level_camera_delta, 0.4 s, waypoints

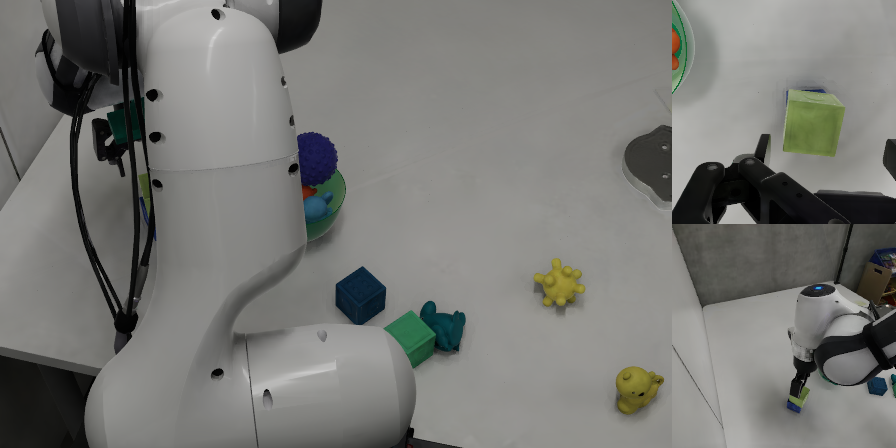R -276 961 939, -2 100 -2, -92 -3 -40, 88. Camera 1115, 0 76 65, 100 0 0

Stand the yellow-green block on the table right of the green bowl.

R500566509501511498500
